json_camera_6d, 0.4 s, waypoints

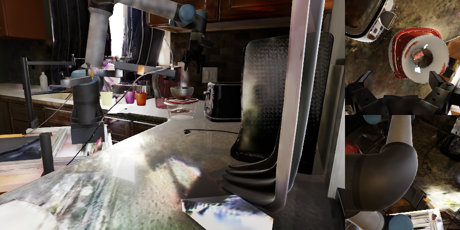R 106 -229 1246, -14 98 12, -76 -3 -65, 85. Camera 294, 1 -97 -22
{"arm": {"position": [0.106, -0.229, 1.246], "rotation": [0.632, 0.180, -0.753, -0.762, -0.027, -0.646], "gripper": 0.085}}

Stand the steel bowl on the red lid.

{"arm": {"position": [0.106, -0.233, 1.245], "rotation": [0.633, 0.177, -0.754, -0.763, -0.022, -0.646], "gripper": 0.085}}
